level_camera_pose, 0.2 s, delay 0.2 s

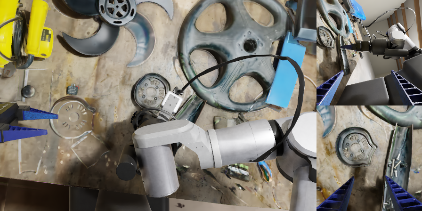R 115 772 -18, 17 94 29, 88 -1 -47, 68. L -145 636 -21, 100 -1 -1, -1 -96 -29, 103. Camera 861, 16 99 3, 99 -16 0
R529693246517594529588499453068 L464659245600499499499404471103

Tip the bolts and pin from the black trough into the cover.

R536692235519594528584499446093
